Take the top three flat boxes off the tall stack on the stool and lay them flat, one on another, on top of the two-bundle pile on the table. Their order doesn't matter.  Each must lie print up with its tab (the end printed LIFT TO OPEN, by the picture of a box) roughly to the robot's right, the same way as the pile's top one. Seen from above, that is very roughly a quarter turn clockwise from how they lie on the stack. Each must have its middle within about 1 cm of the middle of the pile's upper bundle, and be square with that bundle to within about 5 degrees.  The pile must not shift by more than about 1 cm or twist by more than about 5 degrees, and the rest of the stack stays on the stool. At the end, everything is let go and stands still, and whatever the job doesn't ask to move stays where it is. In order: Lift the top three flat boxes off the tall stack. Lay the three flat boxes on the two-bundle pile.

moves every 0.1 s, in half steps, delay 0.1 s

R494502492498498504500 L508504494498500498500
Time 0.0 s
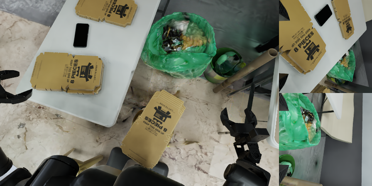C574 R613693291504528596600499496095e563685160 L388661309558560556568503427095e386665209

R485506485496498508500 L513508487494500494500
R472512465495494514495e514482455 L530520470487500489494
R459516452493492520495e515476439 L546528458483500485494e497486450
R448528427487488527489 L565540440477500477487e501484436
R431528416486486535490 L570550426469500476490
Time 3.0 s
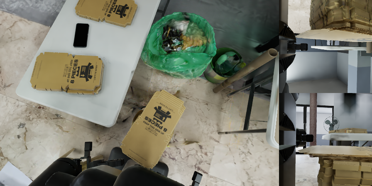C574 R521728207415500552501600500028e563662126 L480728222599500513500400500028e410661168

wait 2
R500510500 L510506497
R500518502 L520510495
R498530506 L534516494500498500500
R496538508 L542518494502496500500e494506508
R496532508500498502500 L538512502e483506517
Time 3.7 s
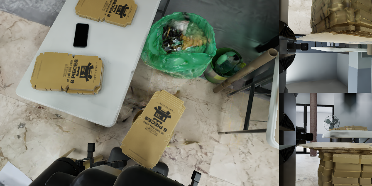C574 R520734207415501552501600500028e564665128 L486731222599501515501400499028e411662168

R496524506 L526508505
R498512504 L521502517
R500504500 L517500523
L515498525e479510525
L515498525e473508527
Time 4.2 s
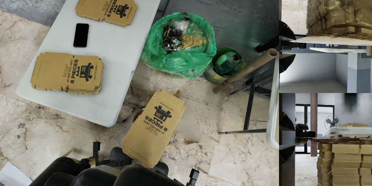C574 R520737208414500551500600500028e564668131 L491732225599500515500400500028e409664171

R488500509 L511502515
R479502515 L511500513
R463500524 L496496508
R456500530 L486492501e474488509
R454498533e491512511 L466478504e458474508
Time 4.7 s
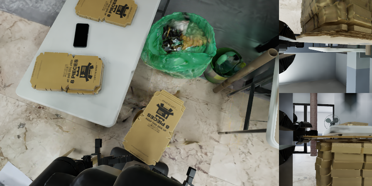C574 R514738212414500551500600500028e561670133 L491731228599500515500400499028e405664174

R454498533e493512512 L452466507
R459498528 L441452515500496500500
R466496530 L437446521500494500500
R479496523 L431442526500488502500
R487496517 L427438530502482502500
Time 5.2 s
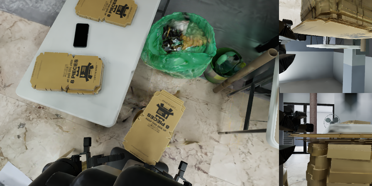C574 R505738219414500551500600500028e559672135 L477720232598500520500400500028e396655173

R494498508e516500503 L439450521500484500500
R496496504e520498501 L453460517500488500500
L477478511500494500500
L492492504
hold
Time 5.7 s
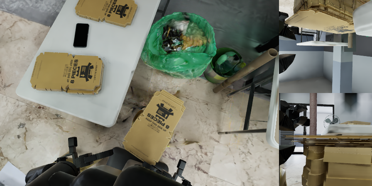C574 R504738220414500551500600500028e560673136 L467712236596501528501400500028e393646170

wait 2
R502500504
R504498508
R504498506500500500473 L500492504502500502500
R502500502500500498473 L500484508
R502500500500500498481 L499470518504498504500
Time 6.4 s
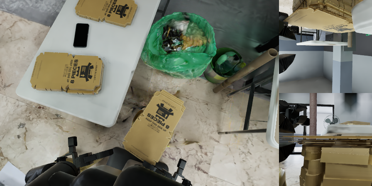C574 R505738221414500551500600500006e561673136 L468710237596501528501400499028e393645169

Re516498501 L499458526506496508500
R502492500e518494497 L502442540509496510500
R498486498 L505432552511496511500
R498468500 L506428572515494515500
R500456498 L509428586515494515500
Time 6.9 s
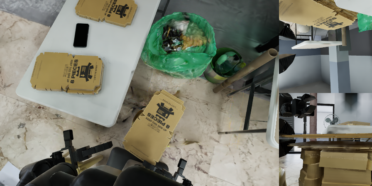C574 R504735221414501551501600500005e562671135 L468696249594507534510401492028e392642169

R507442512502502496496 L513434597517494517500e480516529
R509434524503506490496 L518440609519494517500
R521434551507510480496 L520444617519494517500
R528436571509512474496 L521448623521494517500
R537436598514518463496 L523448625521494517500
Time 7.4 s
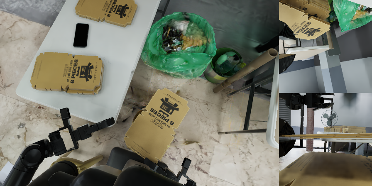C574 R508721230418511556515599502005e561667130 L472681277590516541527406480028e387647180

R542444614516520455496e488508507 L523448623519494517500
R545440624516520453496e497522522 L526444621521494517500
R547442626518520453496 L528446617521494519500
R547438628518522453496 L537438602519492519500
R543440626518520453496 L543430590521492519500
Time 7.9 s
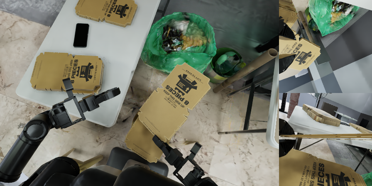C574 R521710260441536572557582505005e558673137 L478668308582524552545416468028e380655208

R539436628518520455496e524552581 L558420571523494521500
R539436628518520455496e539550594 L563414561523492523500
R537438622518516453496 L574404542525492523507
R535438622516516453496 L580400534525492523507
R535438624516518455496 L582398528525494525510
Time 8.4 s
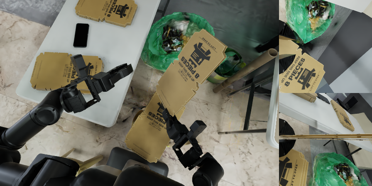C574 R534697291475546585588548499005e561684159 L494647323571529564564435458033e381652239

R535440626516518455496e537520636 L578400528525494525507
R514462573511510473496e546504584 L553430519519496515500e559506591
R518464573510510471496 L559420523521494515506e585516598
R533464600510516459496 L568412532523490523505
R537444622514518453496 L576398532525494521507
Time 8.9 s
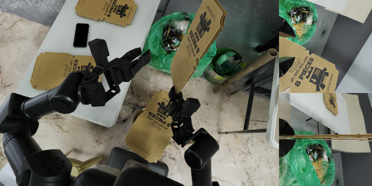C574 R544687317505540592598516488005e566687187 L509629330560530574578457454042e397648267

R534448618514518453496e529470631 L570402530523494519505
R525456601510514461496e532464608 L555424525519492517505
R527466585508512468496 L545438520515494513500
R517476555507508478496 L529462514511496509500
R506486534503504486496 L517474511506496506500
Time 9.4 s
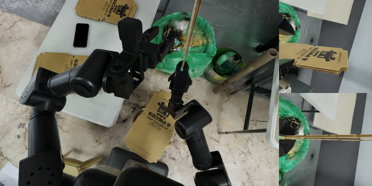C574 R552676340528526592596485475005e570682211 L522611335553525581585475453048e418642285

R501496516502502494496e515486521 L508492508
R498498506e515490511 L502498504e498488504
Le492490500
hold
hold
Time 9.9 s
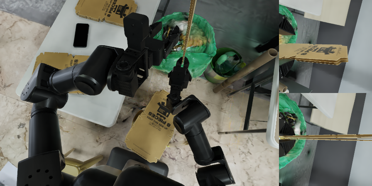C574 R552676342530525592595482474005e571680215 L523610336551526582586476454048e420639287

hold
hold
hold
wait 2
L514500505500496502500
L526500509500490504500
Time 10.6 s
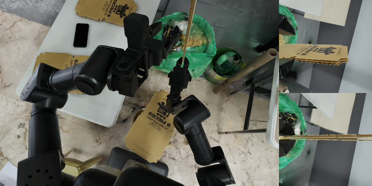C574 R552676342530525592595483474005e571679215 L524610336550526583586477455048e424637288

L553500517498482506500
L571500524496474508500
L574504528498478508494e577428526
L560504535500482508494
L536510544500488506487
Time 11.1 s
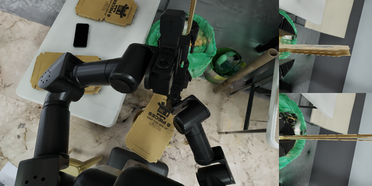C574 R552676342530525592595483474005e571679215 L538611343533530590594481472045e439630292

L524512545500494504489
L512514539500496502489
L509510526500498502493
L505504512500498502466e502486502
L502500504500498500468e500486502
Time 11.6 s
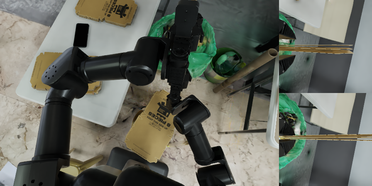C574 R552676342530525592595483474005e571679215 L542613350529530591595483475022e443625293

L500498502500500500478
R500500500500500500495 L498500502500500500495
L498500502500500500495
L498500502500500500495
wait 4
R500500500500500500528
R500500500500500500528
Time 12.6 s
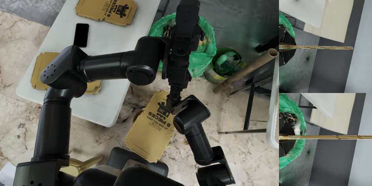C574 R552676342530525592595483474009e571679215 L542613351530530591595483474006e443623294

R500500500500500500522
R500500500500500500509
hold
hold
hold
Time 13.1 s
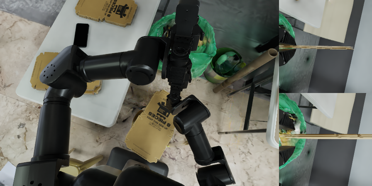C574 R552676342530525592595483474032e572680214 L542613351530530591595483474006e443623294

hold
R502514496500500500511
R504528492500500500511
R498542470498500500517 L492502496502500504495
R491542450498500500512e524510459 L482506493502500508495
R487530449498500500511e526506463 L459512488505500518495e460478500
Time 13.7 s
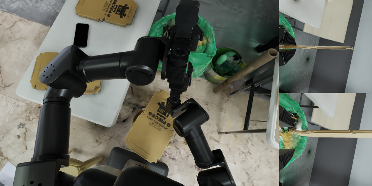C574 R553682337530525592595483473048e573681210 L541613350529530591596485474006e440622293

R488518457498498500506 L443518481505502526495e444470499
R489506477 L417520474510502538495
R495504490 L400526467512504543495
L386530464513504549495
L376530461513504555495e396400461
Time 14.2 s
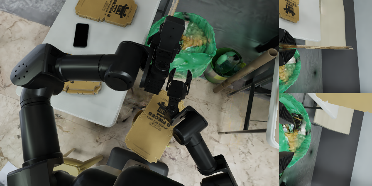C574 R551684332530525592595483474054e576682206 L519621343521533592594519472006e423612290

Re514494503 L372528461515504557495
Re516492505 L372532461515504555495
L374540463513504551495
L376544463513504549495
L382550466510504546495
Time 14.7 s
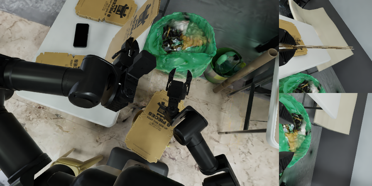C574 R551684332529525592595483474054e578681206 L487631334509528595572564474006e400599278

L386556466510504542495
L390566468508502538495e431534444
L394572468506502534495e431554440
Re514492505 L394574470506502532495
Re514492507 L396580469504502530495
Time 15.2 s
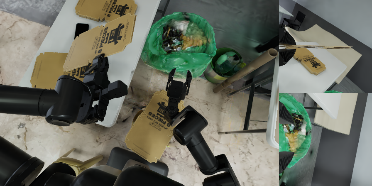C574 R551684331529526592595483474054e578681206 L458645327503520598545587480006e382607261

L396584467502500532495
L396582465502500532495
L398584465502502530495
L386588460504500532495e462494344
L372594457504500540495e471448363
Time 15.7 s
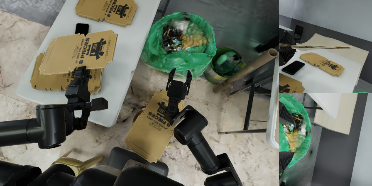C574 R551684331529526592595483474054e579680207 L437661323500515599526595486006e370622237

L363602451502502546495e480426391
L379596452498504542495e488428427
L404586457496502534495e496446464
Re510494505 L441554475497500518495
Re512492505 L471526490498500508495
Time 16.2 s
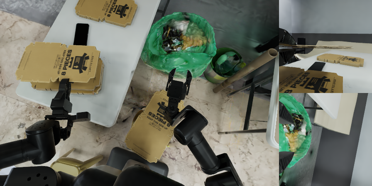C574 R551684331529526592595483474054e580680207 L415677316499511599500599489006e367614221

L486510495
L494504496
hold
hold
hold
hold
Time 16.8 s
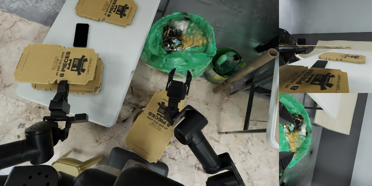C574 R551684331529526592595483474054e581679207 L413678315498512599499599488006e367613221

hold
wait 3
L500512502
L500524504
L503550512
L503568516500498500495
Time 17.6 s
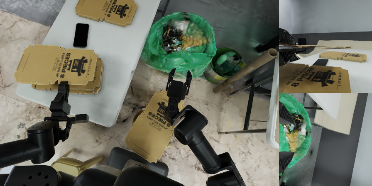C574 R551684331529526592595483474054e581679208 L413684316498512599499599488006e368616226

L503574516
L505570516
L503554512
L503538510
L502522506
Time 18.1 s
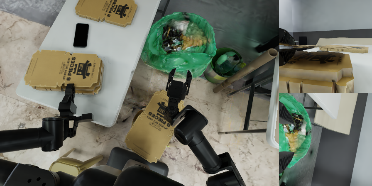C574 R551684331529526592595483474054e581679208 L413699318497512599499599488006e370623240

L502512504
L502506502
hold
hold
hold
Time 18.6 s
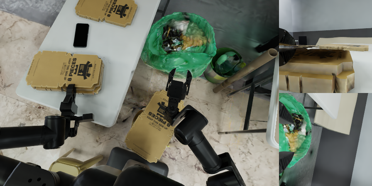C574 R551684331529526592595483474054e581679208 L413701319497512599499599488006e371624242

hold
L500498502494498500514
L500496502488498501500
L502490504480500499512
L502490504474500499506
L500488502472498501508
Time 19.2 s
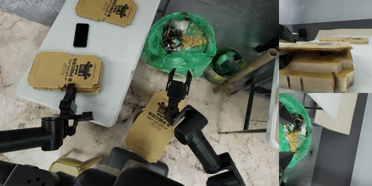C574 R551684331529526592595483474054e581679208 L413701319496527596498596473019e369622236

L502490502472500501506
L502490504474500499509
L500492502474500499507
L502496492484500501505
L499500484494500500500
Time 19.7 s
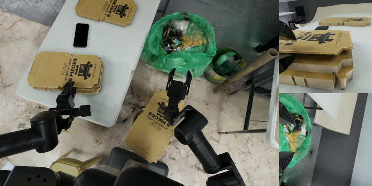C574 R551684331529526592595483474054e581679208 L413700319496548588497588452029e367617228

L499508472
L498508466
L500494454
L497478446
L497452438498498500507e501444444
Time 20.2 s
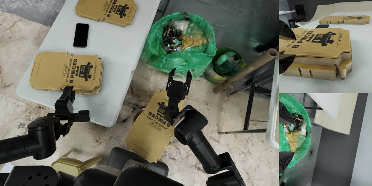C574 R551684331529526592595483474054e581679208 L413699310496549587497587451030e367612221

L499432436498500500507e508422431
L501436448500502500508
L498454458498500500505
L499478478
L502492492
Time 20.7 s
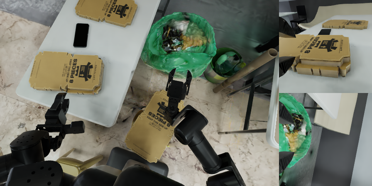C574 R551684331529526592595483474054e581679208 L412686299496549587498587451039e369599209

hold
hold
hold
hold
hold
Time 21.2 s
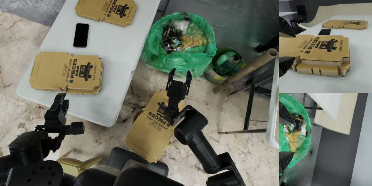C574 R551684331529526592595483474054e581679208 L412686298496549587498587451039e370598208

hold
hold
hold
hold
hold
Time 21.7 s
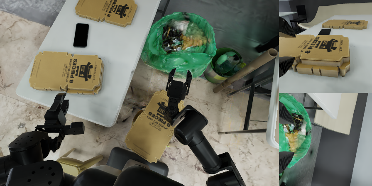C574 R551684331529526592595483474054e581679208 L412686298496549587498587451039e370598208

hold
hold
hold
hold
hold
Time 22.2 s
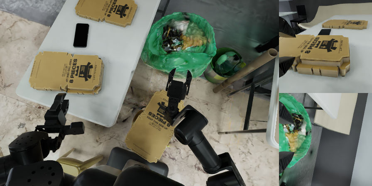C574 R551684331529526592595483474054e581679208 L412686298496549587498587451039e370598208

done
